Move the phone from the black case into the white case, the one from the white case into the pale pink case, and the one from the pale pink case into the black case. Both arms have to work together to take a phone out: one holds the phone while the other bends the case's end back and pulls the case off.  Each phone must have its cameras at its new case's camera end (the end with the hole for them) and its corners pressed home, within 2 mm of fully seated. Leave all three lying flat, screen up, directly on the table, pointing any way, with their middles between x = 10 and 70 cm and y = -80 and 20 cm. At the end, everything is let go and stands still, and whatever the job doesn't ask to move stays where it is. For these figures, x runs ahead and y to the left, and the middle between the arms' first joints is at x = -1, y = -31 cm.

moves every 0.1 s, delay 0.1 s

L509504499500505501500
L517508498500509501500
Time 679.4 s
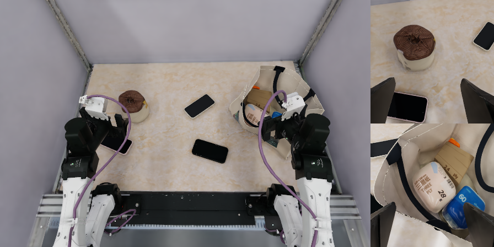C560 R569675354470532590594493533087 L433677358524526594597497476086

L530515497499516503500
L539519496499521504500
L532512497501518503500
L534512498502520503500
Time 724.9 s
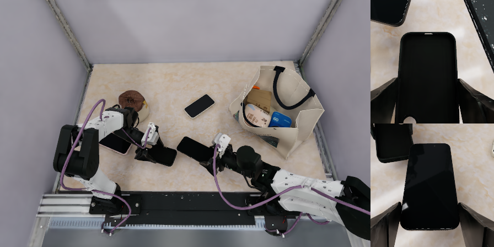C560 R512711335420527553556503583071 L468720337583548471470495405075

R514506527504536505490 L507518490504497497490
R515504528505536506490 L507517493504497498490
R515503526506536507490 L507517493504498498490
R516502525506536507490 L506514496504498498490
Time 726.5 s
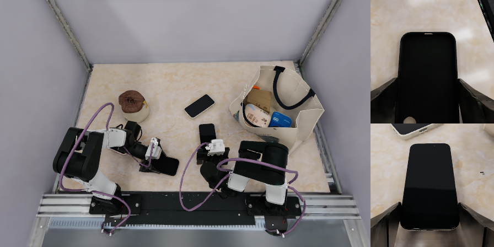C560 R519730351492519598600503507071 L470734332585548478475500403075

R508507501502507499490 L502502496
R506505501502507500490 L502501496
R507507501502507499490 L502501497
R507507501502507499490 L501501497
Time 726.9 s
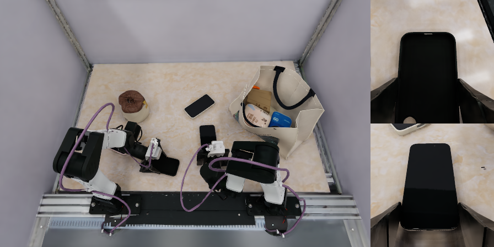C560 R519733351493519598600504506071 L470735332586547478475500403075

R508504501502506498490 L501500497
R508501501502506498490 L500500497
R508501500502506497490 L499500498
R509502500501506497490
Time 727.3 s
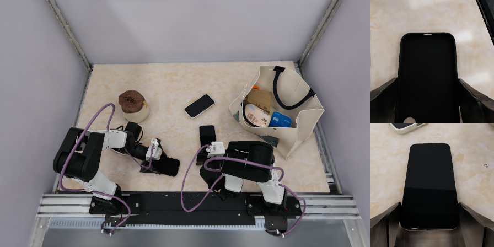C560 R518733351493518598600506506071 L471735331586546478475500403075

R509502500501506496490
R509502500501506496490
R508502500501505496490
R507503499501504496490
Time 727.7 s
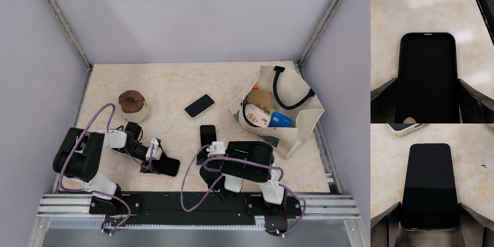C560 R519733351496517599600506503071 L471735331586546478475500403075

R506503498500502497490
R504503499
hold
hold
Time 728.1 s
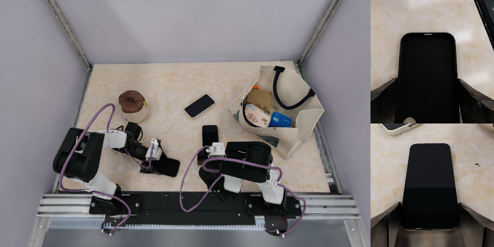C560 R521734351499516599600503501071 L471735331586546477475499403075

hold
hold
hold
R500500500500500500516 L500501501500500500514
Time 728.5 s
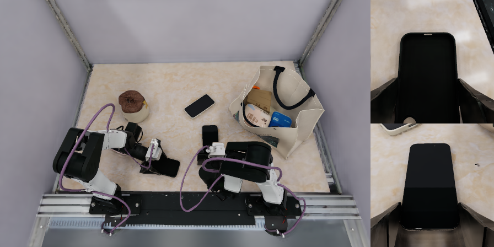C560 R521734351499516599600503501071 L471735331586546477475499403075

R500500501500500500516 L499501500500500500512
R500494501500500500514 L500494500500500500511
R500488501 L500487501
R500478501 L500477502
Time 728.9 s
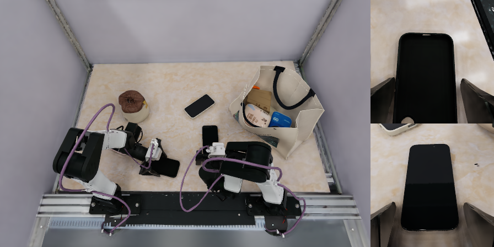C560 R521734351499516599600503500086 L470734330585546476475497403086

R500470500 L501468505
R500461499499498498500 L499458506502498500500
R501458497498497496500 L497451505502495500500
R497467491498489493500 L490459502500487500500
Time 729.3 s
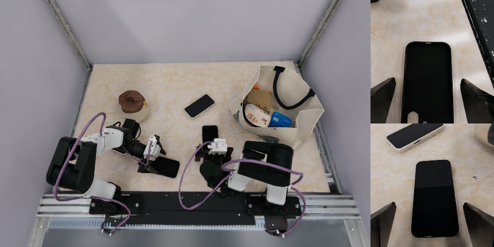C560 R520723352499514599600509500086 L470725330586546478475500403086

R491477485497481491500 L484469501498479501500
R486490480497474489500 L479479501496474501500
R484498477496470487500 L478486500494472501500
R483497477497468488500 L478488503494471501500
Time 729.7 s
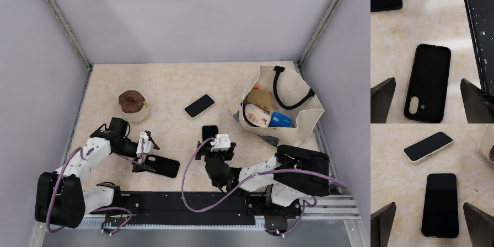C560 R518712349487514598599510512086 L466714330589546495493504400086

R480495476498467489500 L478489505494470501500
R480495475498466490500 L477489506495470501500
R479496473498465490500 L476488507495470501500
R479498472498465489500 L476489507495470501500
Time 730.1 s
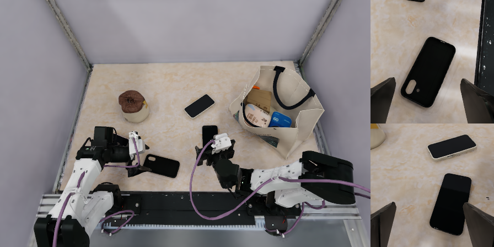C560 R514706344464515592593507536086 L460708329587545520521504402086

R480499472498465489500 L475490505494469501500
R480501472498465489500 L475490504494469501500
R480501472499465489500 L474489505494469501500
R480498472499465491500 L473489506494469500500
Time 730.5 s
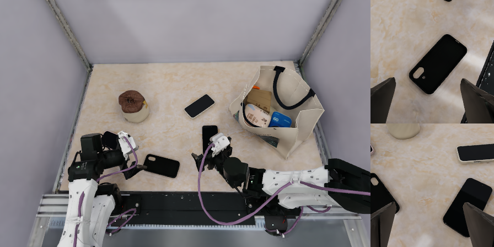C560 R509702338440517578580504560086 L453703329578545544547504412086

R478493471499465492500 L472485507496468500500
R476486471499464495500 L471481508498468501500
R475482470500464496500 L471477508500468501500
R477482469500464497500 L470479510500468501500
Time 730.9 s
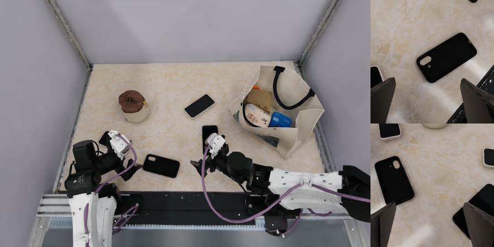C560 R505701332423523560562502579086 L447701329564547561570499428086

R479483468500465497500 L470481511500467501500
R481483470500468498500 L469484513501466502500
R484483473501472499500 L468484516502465502500
R488487479501479500500 L467485520504464502500
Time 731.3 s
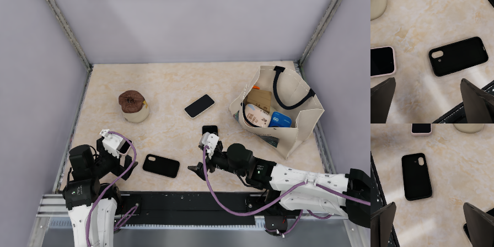C560 R501697327411526538540502592086 L441700328546550573585498448086

R492492484501485500500 L464484526506461502500
R495494489501489500500 L463485530508459502500
R496493492502492501500 L462488533509457501500
R496492495502493501500 L461493536510455500500
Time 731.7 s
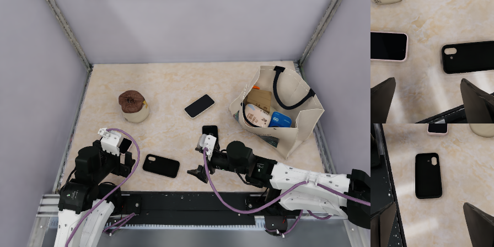C560 R499697324408528529531502595086 L436701330527555579595500468086

R495491496502494502500 L462497538510454499500
R496491496502495502500 L464498538510455499500
R497494497501497501500 L468497538511458499500
R498498498 L471495537513459499500
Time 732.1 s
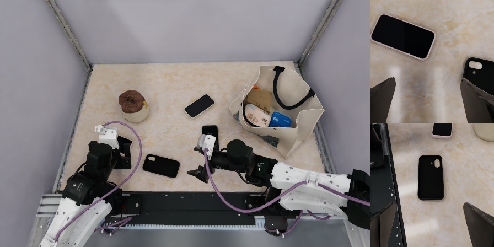C560 R499695323407526525526501596086 L428706336497557582600505500086

L473495536514461499500
L475495535515462499500
L475496535515462499500
L476496534515462499500
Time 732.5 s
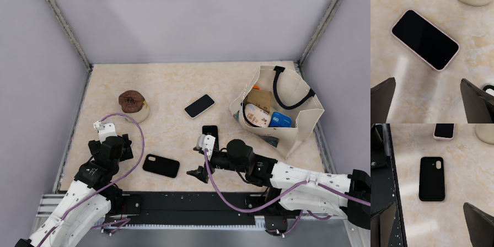C560 R498694322406526524525501597086 L422712342471557577595509530086

L475497534516462499500
L475497533516462500500
L475494534518463500500
L477492535518463501500
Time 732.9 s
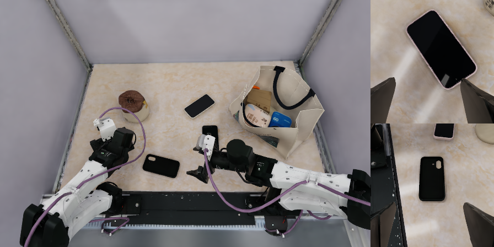C560 R498694322406526524525501597086 L417719347448558563582513556086

L478489537520464502500
L478490536519465503500
L479491533519468503500
L481490526517473504500
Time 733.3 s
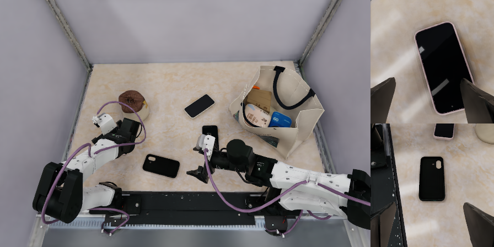C560 R498694322406526524525501597086 L412723353431556545562513578086

L484492519515481505500
L487493514513486506500
L488495512511490506500
L489495512510491506500
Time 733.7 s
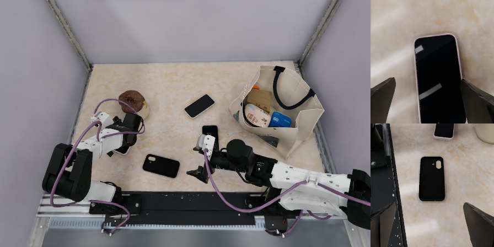C560 R498694322406526524525501597086 L410725356425555537549508587086

L489495513510492506500
L490495514510493507500
L490495515510493507500
L490493514510494507500
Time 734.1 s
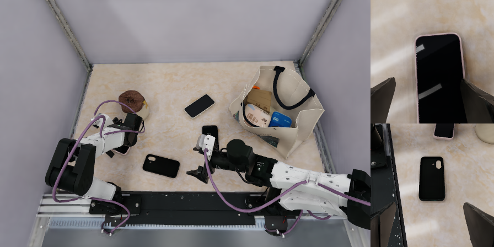C560 R498694322406526524525501597086 L409728356424555534546508589086

L490490514510495507500
L491487514510495507500
L491487513509495507500
L491488512509496507500
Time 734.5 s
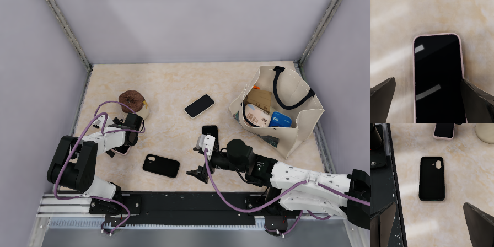C560 R498694322406526524525501597086 L409729357423555534544507589086

L491487512508496507500
L492487511508496506500
L493489509506497505500
L495492506504498504500
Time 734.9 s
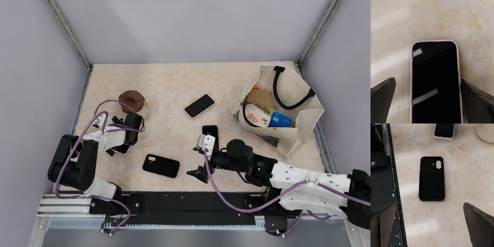C560 R498694322406526524525501597086 L408727359421551534542504591086

L497496502502499503500
L499498500
hold
hold
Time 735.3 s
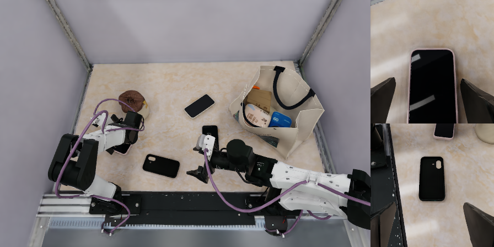C560 R498694322406526524525501597086 L407726360419547534540503592086

hold
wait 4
L506508499499500499500
L510514499499500498500
L510514499
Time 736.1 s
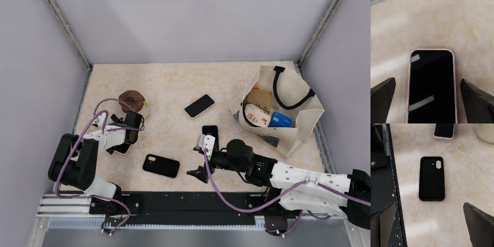C560 R498694322407526524525501597086 L407726360419547534540502592086

L507515498
L504513498
L502510499
L502511498
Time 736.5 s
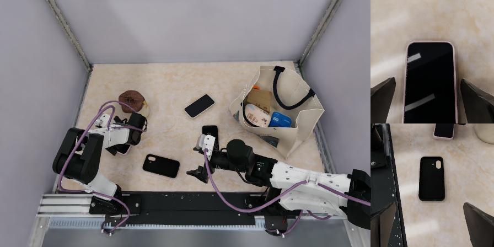C560 R498694322407526524525501597086 L409730360419548533540504592086

L502512498
L502513497
L501515496
L501516495
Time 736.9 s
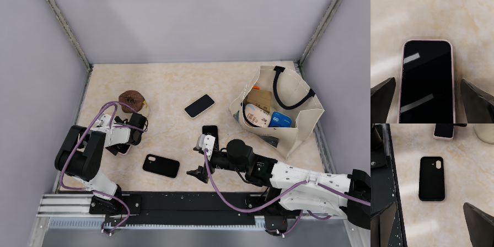C560 R498694322407526524525501597086 L409731361419548534539502592086

L501515495
L501513494
L501509494
L501507494
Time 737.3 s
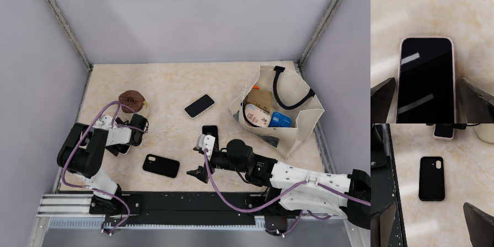C560 R498694322407526524525501597086 L409734361419548534539502592086

L501507494
L501507494
L501507494
L500506494
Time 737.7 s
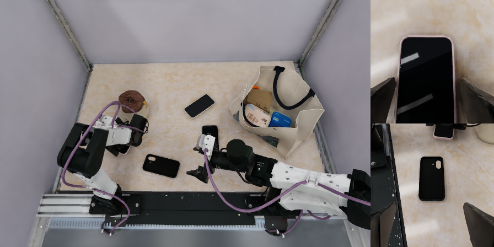C560 R498694322407526524525501597086 L409734361419548534539502592086

L500504496
L501503499
L501501500
hold
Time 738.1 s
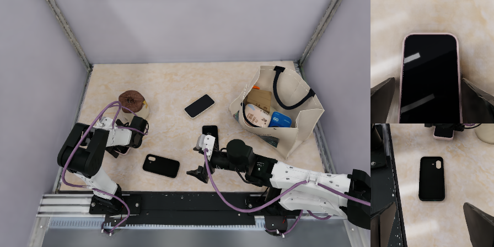C560 R498694322407526524525501597086 L409735360419548534540503592086

L501501500499500499474
L501501500499500499474
L501501499499500499481
L500501499499500499486
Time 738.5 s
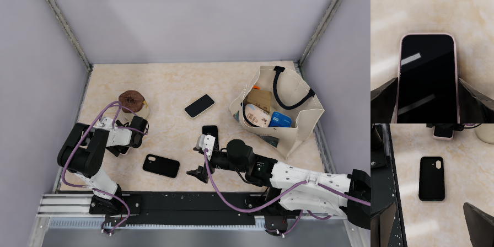C560 R498694322407526524525501597086 L409735360419548534540502592075

L500501499499500499486
L500501499499500499486
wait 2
L501488500
L501476500
L504462499499504499490
L505449499501506501490
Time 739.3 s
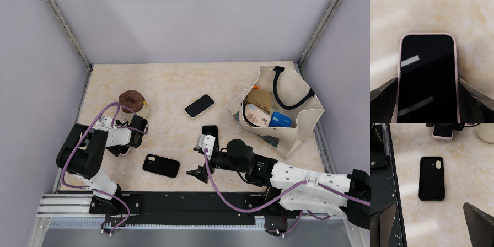C560 R498694322407526524525501597086 L410734359420551533540504591075

L502454502503506503490
L507464501502513504490
L511475498500518505490
L516480495500524505490
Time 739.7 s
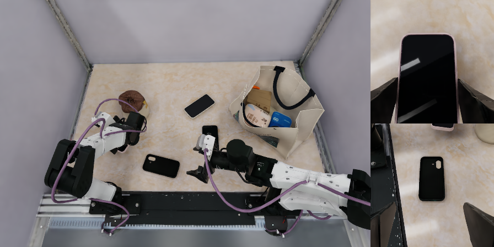C560 R498694322407526524525501597086 L412724358425552540547501588075

L518480496502527504490
L519480499504528504490
L520480501505528504490
L522480503505528504490
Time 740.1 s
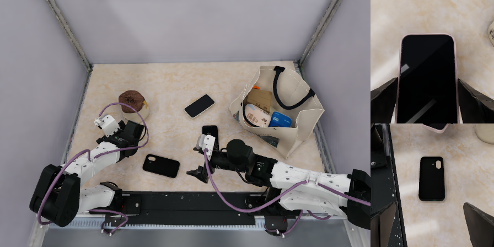C560 R498694322407526524525501597086 L418721354438553557569503572075

L522480503505528503490
L523480503505527503490
L523480502505528502490
L524480501505528502490
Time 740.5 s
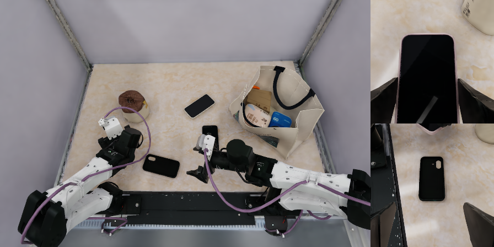C560 R498694322407526524525501597086 L424718351456553572586503550075

L524481501505528501490
L525481500505529502490
L526483498504529502490
L526484497504529502490
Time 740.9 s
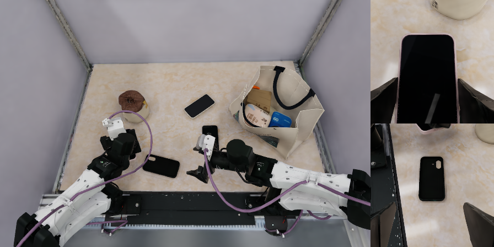C560 R498694322407526524525501597086 L431714349478552582597501525075

L526484497504529502490
L527483497505530501490
L527484496505530501490
L528483496505530500490
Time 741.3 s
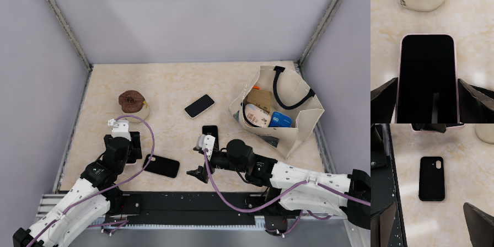C560 R498694322407526524525501597086 L438712346502553585600501497075

L528483497506530500490
L528482498506531499490
L530479498508531497490
L531477498509532496490
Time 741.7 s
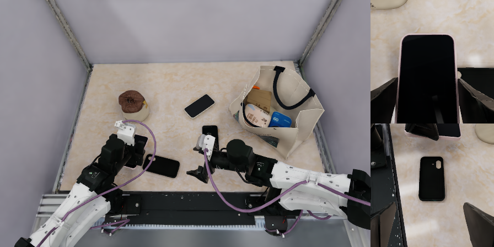C560 R498694322407526524525501597086 L444713342524556579596501471075

L533474498510533496490
L533474499511533496490
L533473499512533495490
L534472499512533495490
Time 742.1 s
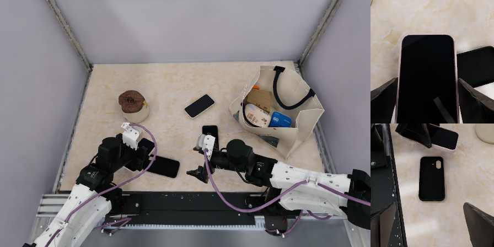C560 R498694322407526524525501597086 L450714339545558568584497447075

L534470500513534494490
L534469500513534494490
L533468501514534493490
L534467501515534493490
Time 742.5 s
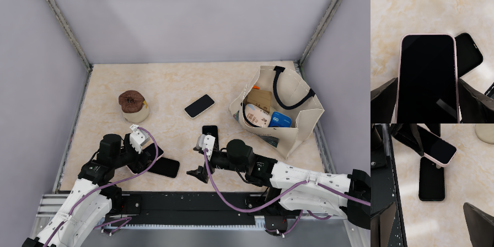C560 R498694322407526524525501597086 L457715334563559550566493425075

L534468501515534492490
L533468501515534492490
L533470500515534491490
L533471499515534491490
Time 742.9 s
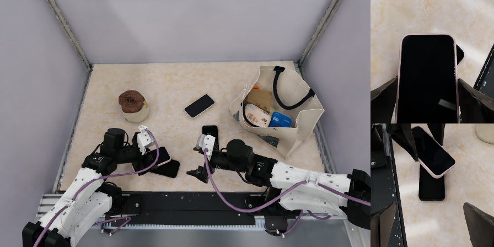C560 R498694322407526524525501597086 L464714332576557531543490410075

L533473496514535490490
L533474495513535490490
L532475495511534490490
R496499501 L531476493511533490490
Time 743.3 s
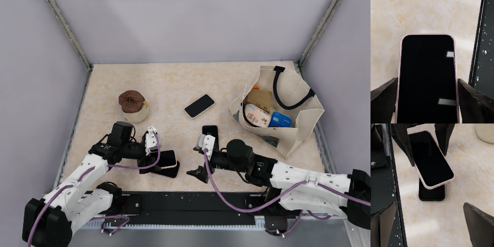C560 R498694322407526524525501597086 L471713329583555508516490402075

R492497503 L529478493510531490490
R492496503 L523478495509525489490
R493496503 L519480497508519490490
R494496502502499504500 L515481498507514490490
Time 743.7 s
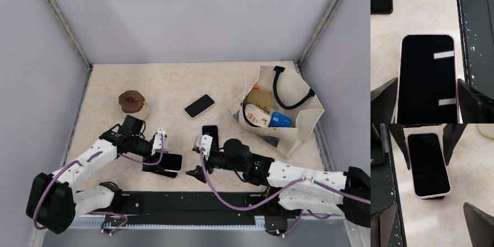C560 R497697323407529524526502597086 L476712327583554488491491401075

R494499502502499504500 L514481498507512490490
R494501502502499504500 L514481499506510490490
R496504500502499503500 L514481500505509490490
R497507499502499503500 L514481501505509490490
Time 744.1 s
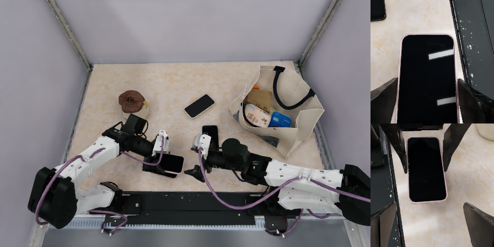C560 R496697324407528524526501597086 L477712326582554482483493402075

R498508498 L513481501504508491490
R499506499 L512481502504507491490
R499502499 L511481501504506491490
L511482502504505490490
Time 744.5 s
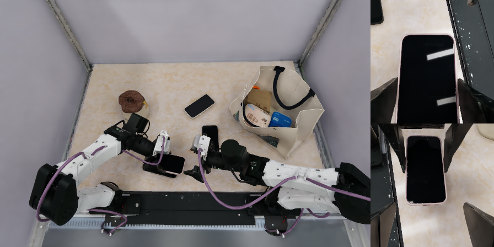C560 R495699324407528524526501597086 L478712326582554479480493402075

L511482502504505490490
R500502498 L510484502504504491490
R501502498 L508487502503503493490
L505492501502502496490
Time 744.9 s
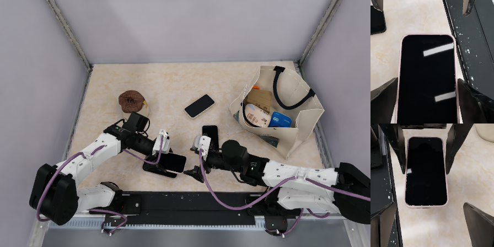C560 R495699324407526525526501597086 L480709326584550478476496403075

L503496501
L501498502
hold
hold
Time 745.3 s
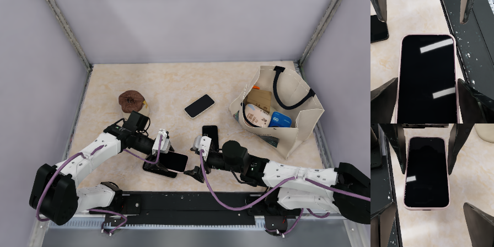C560 R495699324407525525526501597086 L481707326585547477475498403075

hold
R492499501499499500500
R484497502499499501500
R484497503
R481491504499500503500
R479481507500501506500
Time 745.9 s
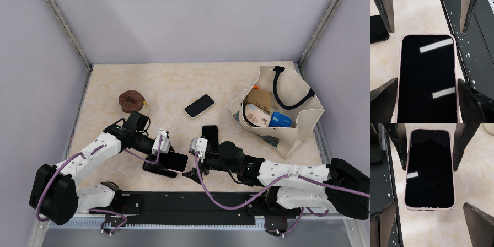C560 R494703323407529523524502597086 L481707326585547477475498403075

R477478508500501507500
R479480508500501506500
R483482508500502505500
R486486506500502505500
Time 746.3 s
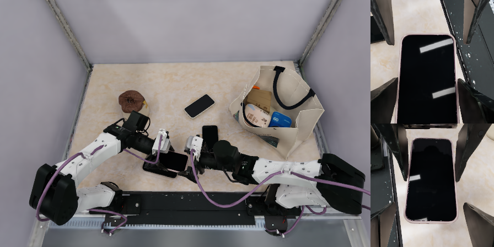C560 R489702324406528522523503597086 L481707326585547477475499403075

R488489506500502505500
R489493506500502504500
R491494506500502503500
R493494505500502503500
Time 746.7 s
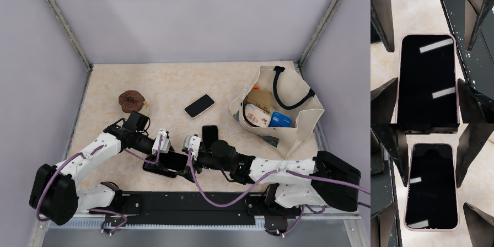C560 R487702324406526522524503597086 L481707326585547477475499403075

R494492504500501503500
R494492504500501503500
R495493504
R496494503
